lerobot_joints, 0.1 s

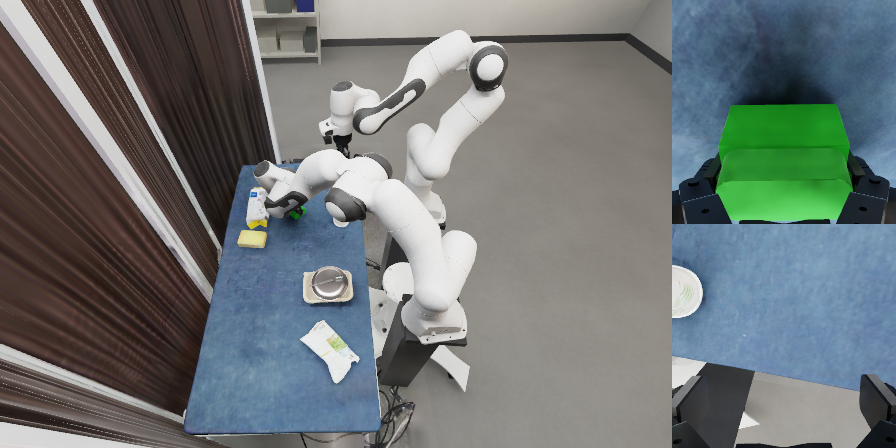R joints 11 -37 -28 -163 -21 127 -61, 316 -333 221, 0 0 -100, 31 -95 0, 85. L joints -30 49 -9 -87 -18 132 -116, 516 -217 31, -24 -25 -94, 73 -68 -1, 59. Camera 265 714 1116, 5 -62 -78, -100 -7 -1
{"right_j1.pos": 11.4, "right_j2.pos": -37.2, "right_j3.pos": -28.0, "right_j4.pos": -163.3, "right_j5.pos": -21.3, "right_j6.pos": 127.2, "right_j7.pos": -61.2, "right_grip.pos": 100, "left_j1.pos": -29.5, "left_j2.pos": 49.0, "left_j3.pos": -9.3, "left_j4.pos": -87.5, "left_j5.pos": -17.7, "left_j6.pos": 131.8, "left_j7.pos": -115.7, "left_grip.pos": 69}

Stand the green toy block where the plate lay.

{"right_j1.pos": 11.4, "right_j2.pos": -37.2, "right_j3.pos": -28.0, "right_j4.pos": -163.3, "right_j5.pos": -21.3, "right_j6.pos": 127.2, "right_j7.pos": -61.2, "right_grip.pos": 100, "left_j1.pos": -29.7, "left_j2.pos": 49.4, "left_j3.pos": -9.1, "left_j4.pos": -87.3, "left_j5.pos": -17.4, "left_j6.pos": 132.3, "left_j7.pos": -115.3, "left_grip.pos": 90}
